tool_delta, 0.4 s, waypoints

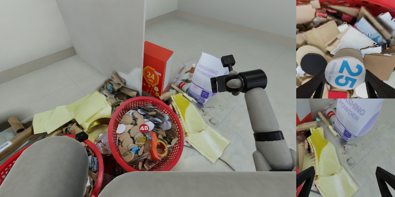R 346 437 526, 13 65 75, 98 -22 2, 89. L -361 700 279, 1 100 2, 79 1 -61, 56. Base. Camera 914, 0 72 70, 100 0 0

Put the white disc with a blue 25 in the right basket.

R500500500500500500499 L498501500500500500494 B500500499
